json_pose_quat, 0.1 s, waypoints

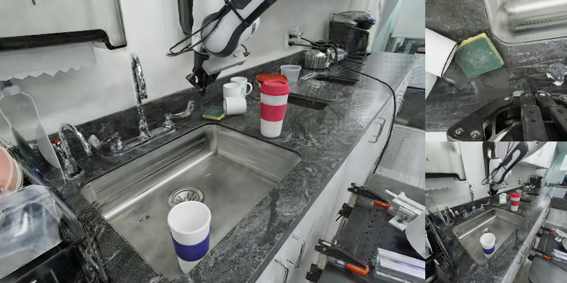R 719 -28 134, 31 -18 -93, 24 96 -11, 0. Camera 151 578 405, 57 -66 -49, -76 -65 -2
{"arm": {"position": [0.719, -0.028, 0.134], "rotation": [0.169, 0.110, 0.977, -0.075], "gripper": 0.000}}

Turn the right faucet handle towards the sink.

{"arm": {"position": [0.742, -0.030, 0.109], "rotation": [0.167, 0.107, 0.978, -0.070]}}
